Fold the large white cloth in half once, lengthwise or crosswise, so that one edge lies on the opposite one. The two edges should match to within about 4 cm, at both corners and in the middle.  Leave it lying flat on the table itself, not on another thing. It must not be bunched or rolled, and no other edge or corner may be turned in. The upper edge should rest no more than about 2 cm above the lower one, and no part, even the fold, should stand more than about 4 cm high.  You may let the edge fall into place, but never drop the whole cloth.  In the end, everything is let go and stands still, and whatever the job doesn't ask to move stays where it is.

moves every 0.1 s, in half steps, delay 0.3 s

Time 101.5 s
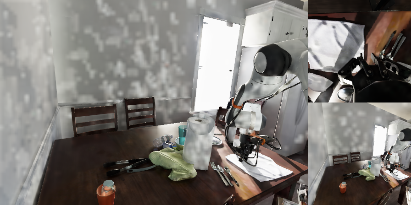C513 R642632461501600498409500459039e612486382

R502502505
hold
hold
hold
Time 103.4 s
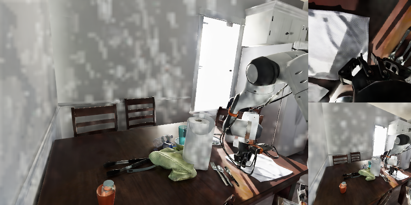C513 R643646464500600499409500459039e612495392

R502500501500500500474
R500500500500500500483
R500502500500500500491
R500502500500500500491
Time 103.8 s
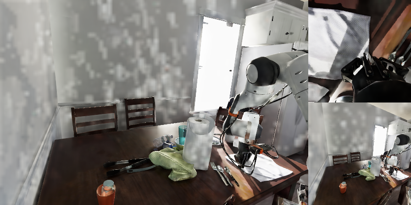C513 R643646465500600500409500459013e613495392

R500500500500500500491
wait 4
R500490500
R502478501
R508458502
R513438502
R520422501
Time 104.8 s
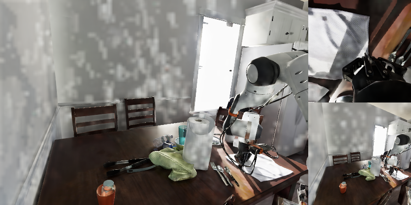C513 R643646465500600500409500459009e613495392

R523414498
R513432493
R505454487494500499491
R496474482494500499491
